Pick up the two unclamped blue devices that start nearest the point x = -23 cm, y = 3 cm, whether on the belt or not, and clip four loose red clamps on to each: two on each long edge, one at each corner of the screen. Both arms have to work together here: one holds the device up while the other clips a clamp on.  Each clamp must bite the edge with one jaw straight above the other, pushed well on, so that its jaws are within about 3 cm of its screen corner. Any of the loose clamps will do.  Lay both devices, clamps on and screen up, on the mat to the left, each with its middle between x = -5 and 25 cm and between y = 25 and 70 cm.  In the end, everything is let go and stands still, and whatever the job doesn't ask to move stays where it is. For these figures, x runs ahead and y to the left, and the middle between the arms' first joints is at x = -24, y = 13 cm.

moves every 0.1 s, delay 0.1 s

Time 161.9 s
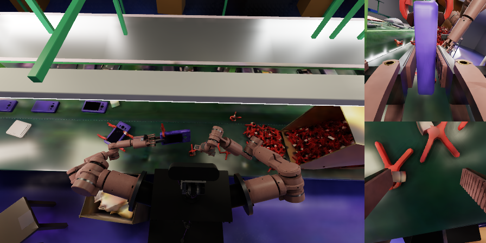C561 R541803354502597525597504474080e597748333 L471773367599500514514469406022e353749306

R509509503506493494500
R503503502502497498500
R501501501
hold
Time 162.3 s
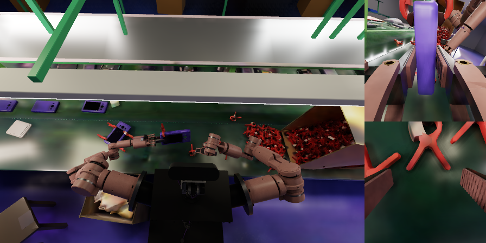C561 R543805355505595530598501481080e598749333 L471773367599500514514469406022e353749306

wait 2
R501504501
R502509503
R503514505
R504518506
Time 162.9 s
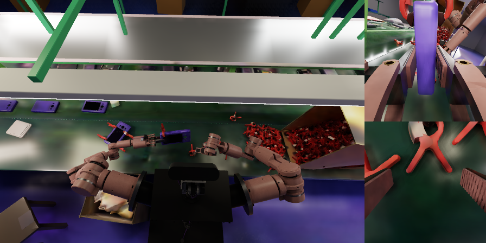C561 R543809356505595531598501481080e600749333 L471773367599500514514469406022e353749306

R503518505
R503515504
R502510503
R501506502
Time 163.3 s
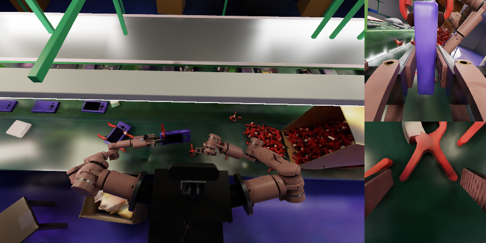C561 R544815358505595530598501481080e602751332 L471773367599500514514469406022e353749306

R500501500500500500481
R500497499500500500481
R500491499500500500485
R500486499500500500495
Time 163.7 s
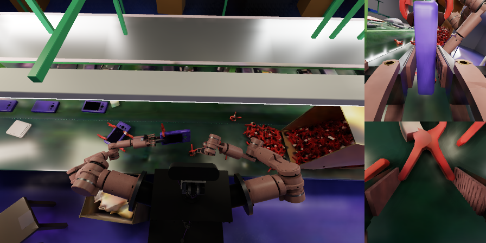C561 R544814358505595531598500482066e601750332 L471773367599500514514469406022e353749306

R496475501498503502460
R492465503496506504460
R481455507491514509460
R473449509485522513460
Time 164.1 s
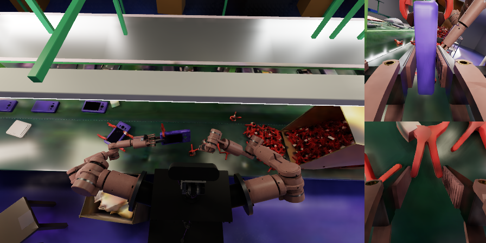C561 R541800359502597523595505470027e597745336 L471773367599500514514469406022e353749306

R468445510482524516474e469480508
R466442511482524517483e470477508
R467440510482523517483
R468438511482521517483
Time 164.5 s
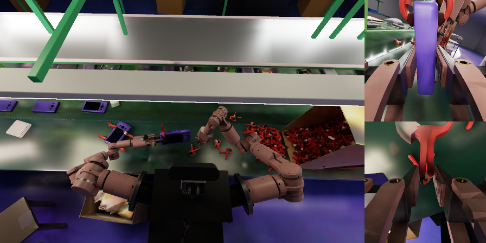C561 R528776364481598499576514436018e585735341 L471773367599500514514469406022e353749306

R469438511481520517490
R469438511481519517490
R468439513480519519490
R468440515478520521490
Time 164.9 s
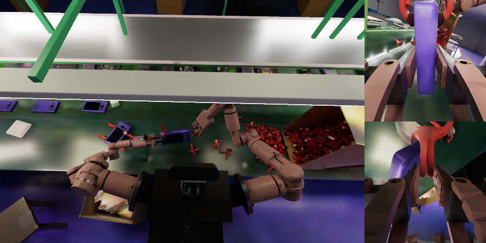C561 R515750369453586482550509414018e578724345 L471773367599500514514469406022e353749306

R467447520474521524490
R466454524471522527490
R471474524471520527490
R476492523472517527490
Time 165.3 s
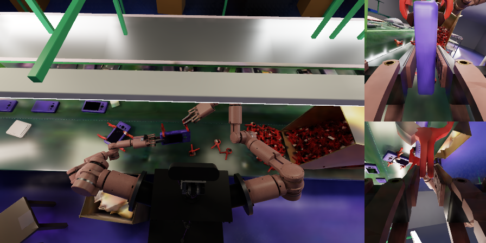C561 R501731379418551475521486403018e576721345 L471773367599500514514469406022e353749306

R486506514480511518490
R494513505489506510490
R497509501495503505490
R500506499
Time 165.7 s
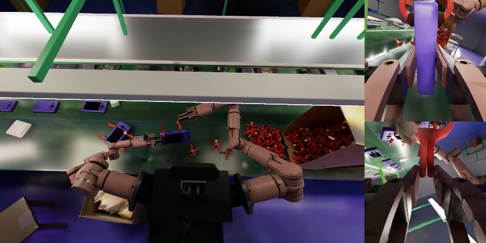C561 R497735383407528477514469406018e575728342 L471773367599500514514469406022e353749306

R500502499
hold
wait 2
R500501499502499498490
R501503499503499497490
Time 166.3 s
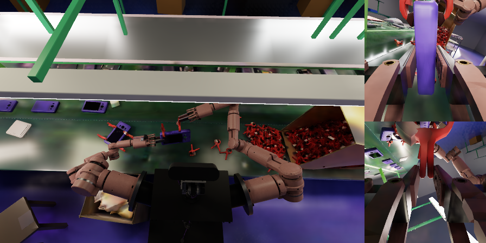C561 R497735383407529477514470406018e575730341 L471773367599500514514469406022e353749306

R501507497504499496490
R501511496505499494490
R501515495504499496490
R501517495
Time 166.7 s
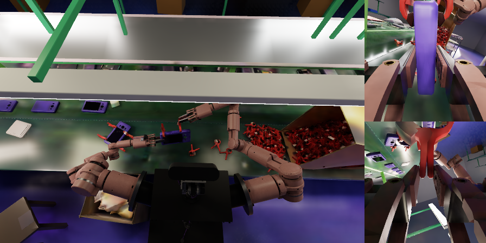C561 R497739382409536478513475404018e575731340 L471773367599500514514469406022e353749306

R501515495
R501512495
R500507497
R500503499
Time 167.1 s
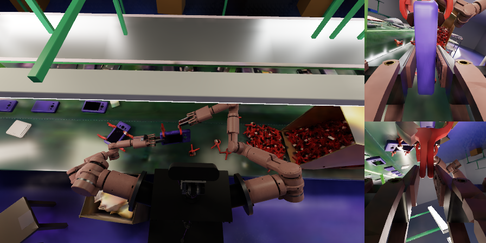C561 R498744380410537478514475404018e575733338 L471773367599500514514469406022e353749306

hold
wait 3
R500500500500500499540
R500500500500500499540
R500500500500500500540
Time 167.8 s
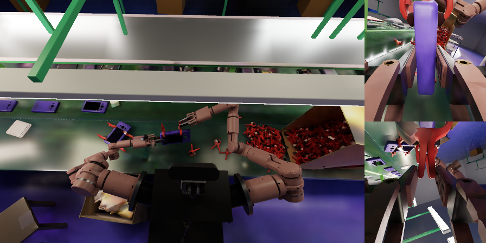C561 R498744380410537477514475404044e575734338 L471773367599500514514469406022e353749306

R500500500500500500538
R500500500500500500524
R500500500500500500514
hold
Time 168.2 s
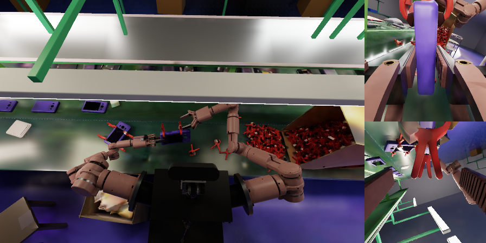C561 R498744380410537477514475404080e575734338 L471773367599500514513469406022e353749306

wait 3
R501499501
R502498501
R507492503501499500500
R512487506
R510487503512494501500 L500500500498500500490
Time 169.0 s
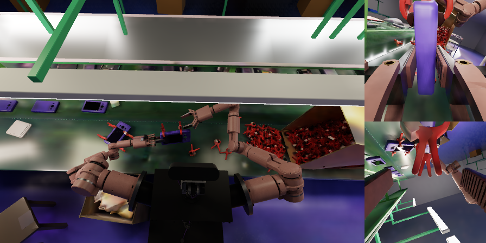C561 R500741381410537477515477404080e576732340 L471773367599500514513469406022e353749306

R507490499522488501500 L499500500497500499490
R498500492533480502500 L495500501488500498490
R491509486541474503500 L491500502479499496490
R490515483542471503500 L488500502471500495490
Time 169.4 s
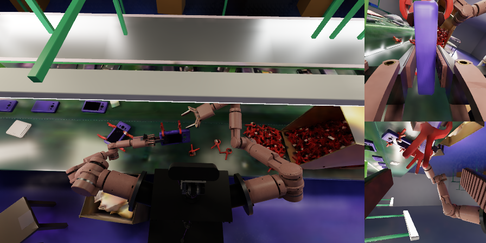C561 R500741377416547472542523412080e579729344 L469772368599499515513453413022e351747307

R492517483542469504500 L486500502465500494490
R495520484541467504500 L484502502464500494490
R497523485540466504500 L484501502465500494490
R500526487538464504500 L484501503465500494490
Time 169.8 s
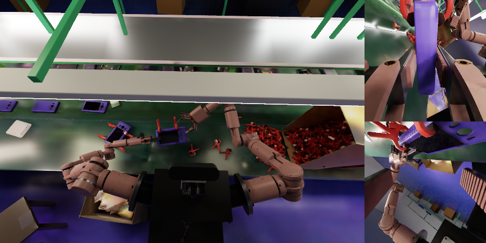C561 R497748371427561469568563462080e580727345 L464772369599499516508417445022e347741310

R502528488537462504500 L485501503464501494490e489478517
R505531489535461504500 L487501502470501495490e491480516
R508534490534459504500 L489501502476500497490
R512536493531458503500 L494500501485500498490
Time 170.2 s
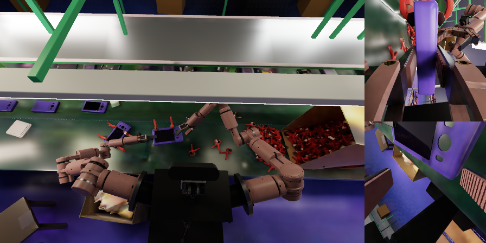C561 R499763366444577469558563552080e582725346 L457773370599500516501400495022e343733316

R515538495530457502500 L497500500494500499490
R518540497528455502500
R521541498526454501500
R525542501523453500500
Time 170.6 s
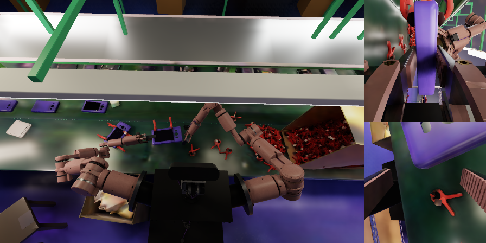C561 R506779364463589473503530595080e583725347 L457773370599500515500400500022e343732317

R527543503521452500500
R531543506519452499500
R533543508517451497500
R529535509513460497500
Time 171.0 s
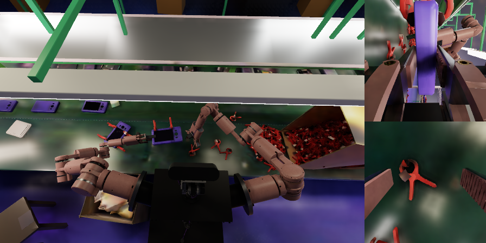C561 R519798366483597481434503575080e586726347 L457773370599500515500400500022e343732317

R524527508509469497500
R515515504505482498500
R506506501502493499500e501505497
R502502501
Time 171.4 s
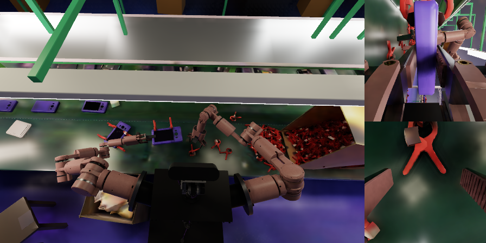C561 R526805369491599486415499552080e588727347 L457773370599500515500400500022e343732317

hold
hold
hold
R500504498
R500509497
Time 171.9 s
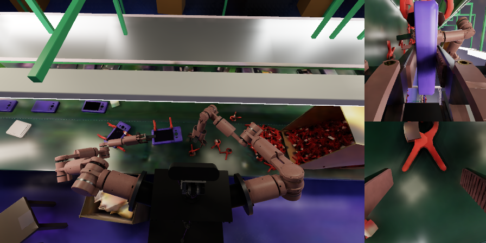C561 R526806369491599486415500552080e587728346 L457773370599500515500400500022e343732317

R500515496
R499518495
R499517495500499500500
R499515496
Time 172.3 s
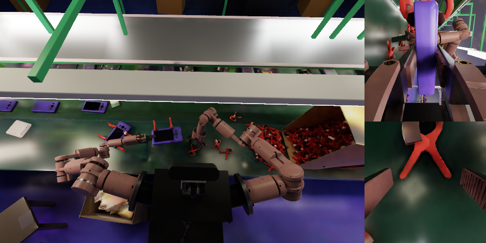C561 R525812367491599486414499552080e587731345 L457773370599500515500400500022e343732317

R500510498
R500506499
R500501500500500500481
R500497500500500500481
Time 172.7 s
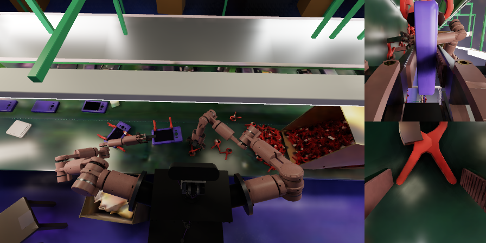C561 R525815366491599486414499551076e587732344 L457773370599500515500400500022e343732317

R500491500500500500485
R500486500
R496480496498502502460
R491475492496504504460
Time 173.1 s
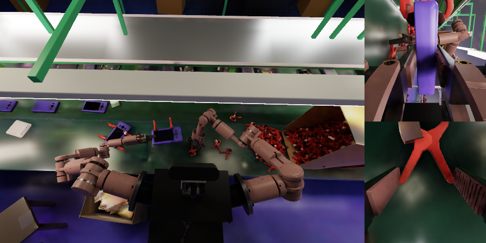C561 R524810365490598485414499552058e588732344 L457773370599500515500400500022e343732317

R478481478490512509460
R467488464484518513460
R461491455477523515475 L508500502
R455490452473527516483 L516500503
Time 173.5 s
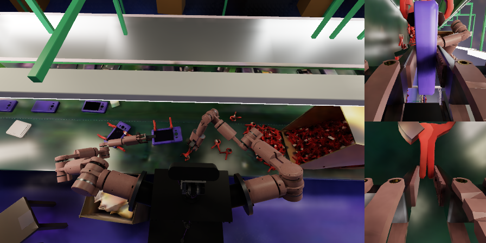C561 R511803352467589469430499572018e590739339 L457773371599500516500400500022e343733318

R455485453468531515483 L524498504
R456479454465533514483 L529499505
R459474461462533512490 L522498504
R462471466459532511490 L513498502
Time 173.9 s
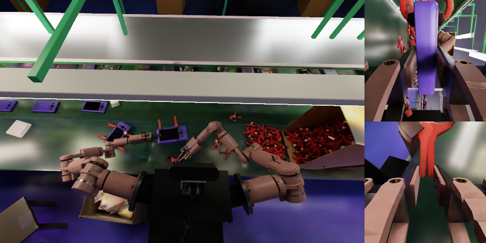C561 R492794334431558456469531590018e592754322 L467773372599500516500400501022e346736319

R467470475458532510490e492529433 L505499501
R471470481457531509490e489521426
R476470489455530508490
R481472494455529507490
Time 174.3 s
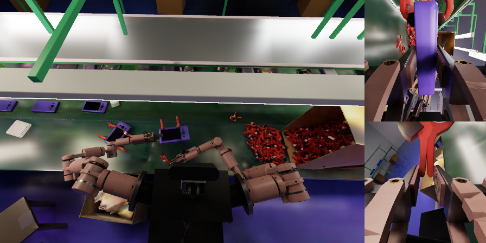C561 R478781326406520471498580560018e588763295 L469773372599500516500400501022e347737320

R486478502457527507490
R489482507459525507490
R493487511472517505490
R496492513483510503490e502498487
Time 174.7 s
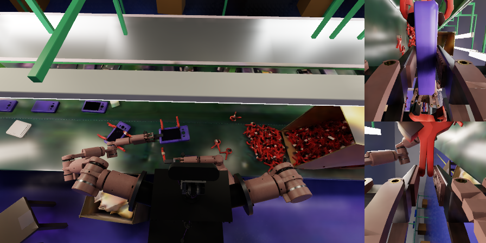C561 R474773329400501500501600508018e583761273 L469773372599500516500400501022e347737320

R497496511492505501490e510505502
R499500504
hold
hold
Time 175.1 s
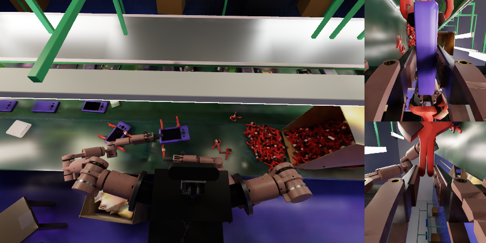C561 R473772333400500504500600502018e583761271 L469773372599500516500400501022e348737320

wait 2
R500500501
R500500503501501500490
R500500508502501501490
R499500511502501501490e508506512
R498500515e509507517
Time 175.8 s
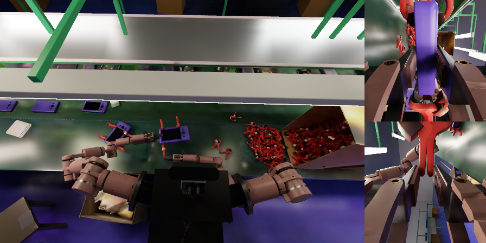C561 R473772336400499506499600503018e583762274 L469773372599500516500400501022e348737320

R498501516
R498500516
R498499513
R498499507
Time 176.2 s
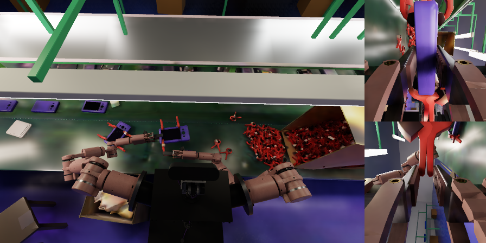C561 R472772342400499506500600504018e585763279 L469773372599500516500400501022e348737320

R499500503e507503506
Re508503504
hold
hold
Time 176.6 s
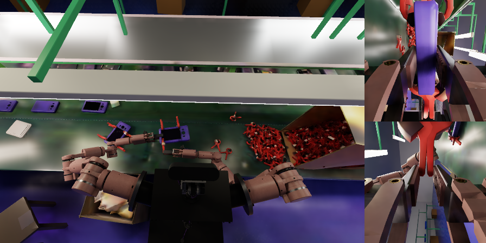C561 R472772343400499506500600504018e586764281 L469773372599500516500400501022e348737320

hold
R500500500500500500540
R500500500501500500540
R500500500501500500540
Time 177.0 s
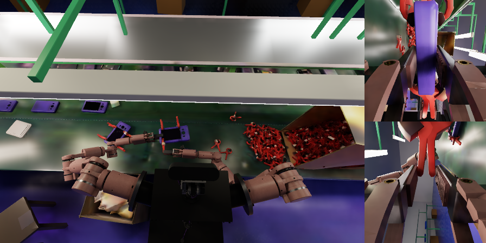C561 R472772343400499506500600504044e586764281 L469773372599500516500400501022e348737320

R500500500500500500537
R500500500500500500524
R500500500500500500514
hold
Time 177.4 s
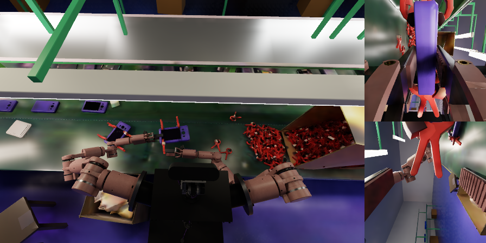C561 R472772343400499506499600504079e586764281 L469773372599500516500400501022e348737320

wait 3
R501500500
R502500499
R511500495500500499500
R520501491500500498500
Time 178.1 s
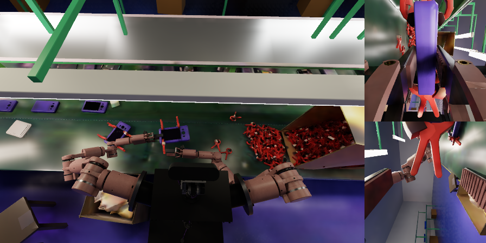C561 R474772343400500507500600504080e589765280 L469773372599500516500400501022e348737320

R533507497499502492500
R542511503498502486500
R550516513498503478500
R555520523497504473500
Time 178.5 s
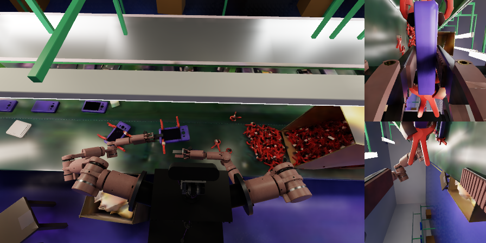C561 R491776343402520509520598498080e599767280 L469773372599500516500400501022e348737320

R559520528498505471500
R560520530498506469500
R560519531498506469500
R560518532498507469500
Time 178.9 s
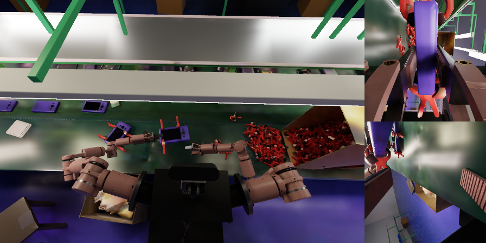C561 R516786353422562512560579488080e608768296 L469773372599500516500400501022e348737320

R560518532498507469500
R559517532499507470500
R559517531499507470500
R559518530498507470500
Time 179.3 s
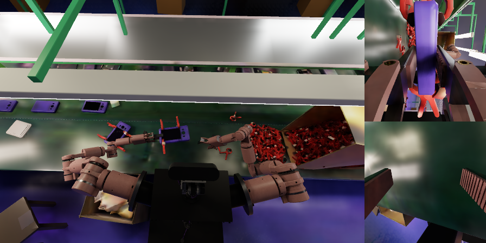C561 R543794365460590515587543477080e609762317 L469773372599500516500400501022e348737320

R557517529498507471500
R555516526499507472500
R539511519500505480500
R525507513500503487500
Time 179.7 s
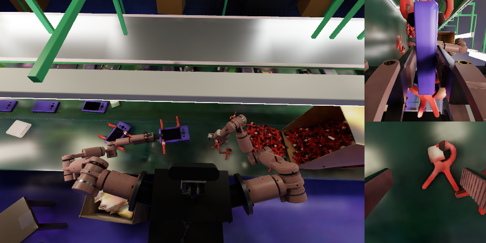C561 R565801375498599515594507467080e608755329 L469773372599500516500400501022e348737320

R513503506499502493500
R503500501
hold
hold
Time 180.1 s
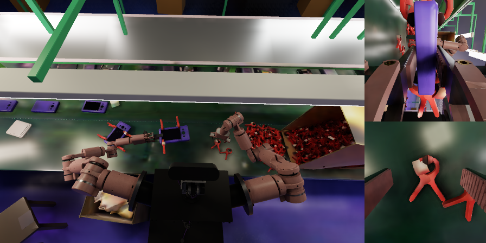C561 R568802376504599513594500466080e607753332 L469773372599500516500400501022e348737320

hold
R501504501500500500482
R501508501500500501482
R501514501500500500486
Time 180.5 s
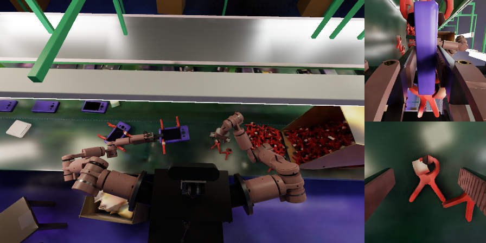C561 R568804376504599513594501465064e608754331 L469773372599500516500400501022e348737320

R502520501
R502520500
R502518500
R501513500
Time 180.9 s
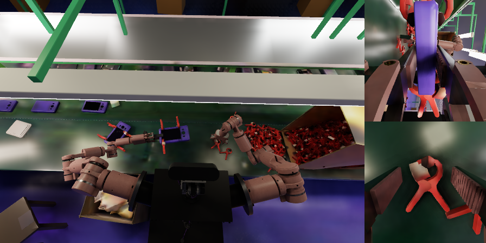C561 R568811377504599513594501465062e609755328 L469773372599500516500400501022e348737320

R501509500
R501504500500500500471
R500500499500501500471
R500493500500500500480
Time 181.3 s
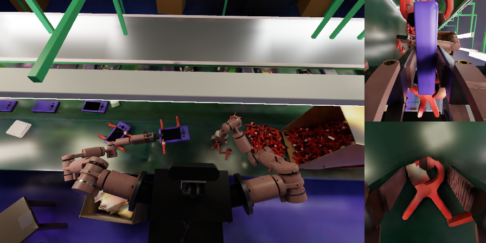C561 R569814377505599513594500465042e609756328 L469773372599500516500400501022e348737320

R501487502500500500492
R505485510501500500492
R508486516501499500492
R509498516
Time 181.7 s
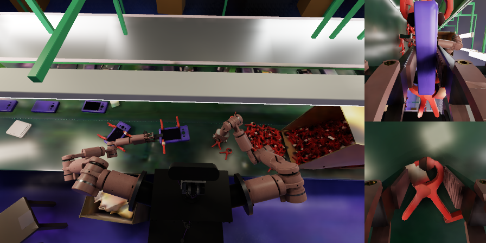C561 R571808380505599514594500465042e610755330 L469773372599500516500400501022e348737320

R508510514
R505513507
R502511501
R500505499499500500518
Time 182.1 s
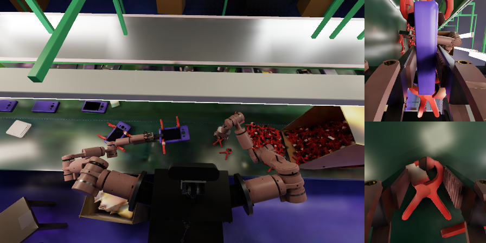C561 R573812384505599514594501465042e611754331 L469773372599500516500400501022e348737320

R500499500499500500518
R499489497501500500514
R498481493502500499500
R494483480506500497524
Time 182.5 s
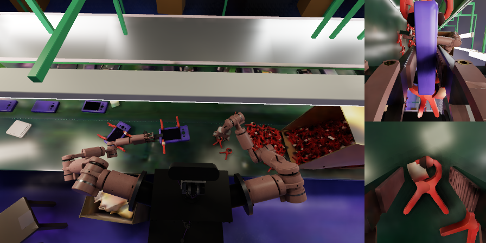C561 R573809382505599514594500465058e611755329 L469773372599500516500400501022e348737320

R489488468510499496524
R487495464510499497516
R487499468509499499500
R492501481504499500500
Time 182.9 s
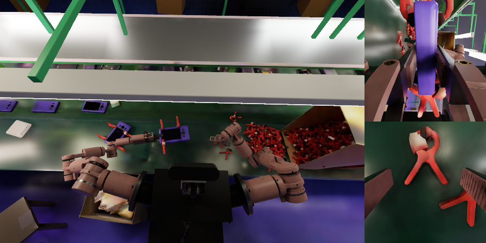C561 R568805369510595529594501466081e609758324 L469773372599500516500400501022e348737320

R497501492
hold
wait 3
R500504502
R501509503501501500500
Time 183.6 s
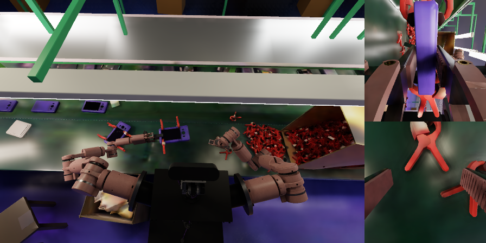C561 R567806367510595529594501466081e609760321 L469773372599500516500400501022e348737320

R502515504
R502519504
R503517504
R503514503
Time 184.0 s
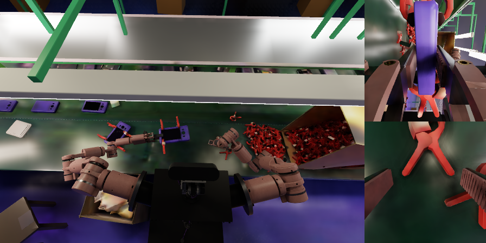C561 R567812369510595530594501465081e610761319 L469773372599500516500400501022e348737320

R502510503
R501507502
R500501500500500499480
R500497498500500499480
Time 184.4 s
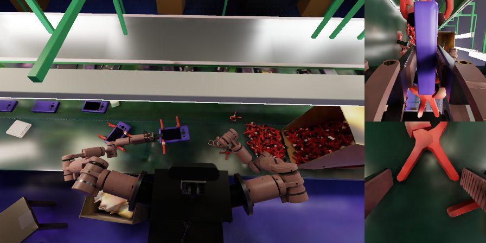C561 R568815370510595530594501465076e611761318 L469773372599500516500400501022e348737320

R500491499500500500486
R500486499
R495476497498497502460
R491467494496494503460
